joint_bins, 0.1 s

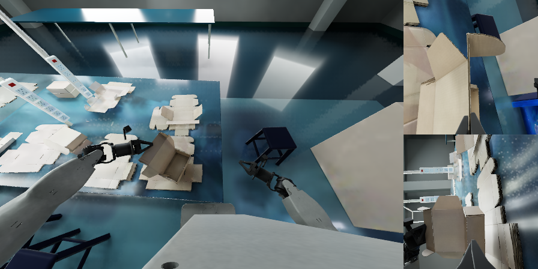R joints 34 -36 3 119 -110 -32 3, 367 -159 150, 61 77 -18, -11 -15 -98, 0. L joints -41 66 20 -118 98 39 15, 427 322 250, 46 -75 -48, -27 -63 73, 2. Torso joints -265. Base. Camera 161 61 762, 54 0 -84, 0 -100 0

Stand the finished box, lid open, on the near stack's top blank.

128 127 129 128 128 129 128 0 121 126 134 131 122 131 134 0 128 128 128 128
